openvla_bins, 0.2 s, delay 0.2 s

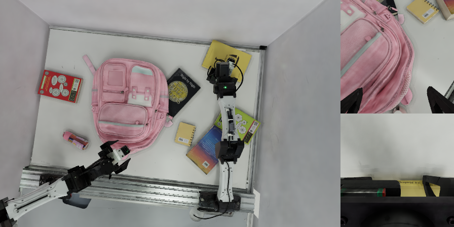R 263 -186 1165, 21 -36 91, -91 -42 4, 91. L -218 169 1030, 49 -36 79, 54 84 4, 96. Camera 1174, -1 -4 -100

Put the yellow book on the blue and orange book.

131 124 126 130 128 122 242 128 128 128 128 128 128 255
